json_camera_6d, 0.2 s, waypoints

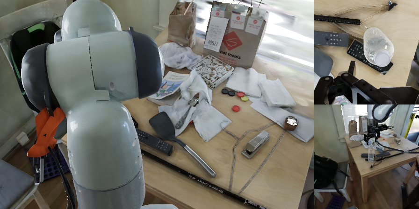R -174 -34 1129, -1 67 74, -92 -29 25, 87. Camera 1036, 1 -66 -75
{"arm": {"position": [-0.174, -0.034, 1.129], "rotation": [-0.381, 0.683, -0.624, -0.925, -0.288, 0.249], "gripper": 0.087}}

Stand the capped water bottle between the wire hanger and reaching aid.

{"arm": {"position": [-0.176, -0.019, 1.140], "rotation": [-0.382, 0.689, -0.616, -0.924, -0.293, 0.246], "gripper": 0.044}}
